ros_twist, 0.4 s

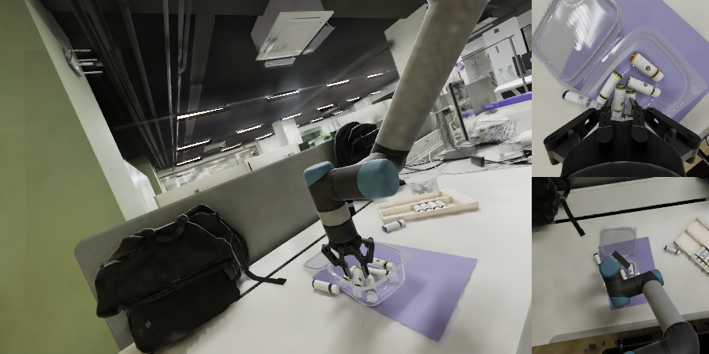R 512 211 53, 3 -4 -100, -81 -59 0, 32. Camera 148 548 404, 89 -46 -6, -45 -81 -37

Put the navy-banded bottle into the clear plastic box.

twist: {linear: {x: -0.001, y: 0.000, z: 0.051}, angular: {x: 0.00, y: 0.00, z: 0.00}}
gripper: {position: 0.032}
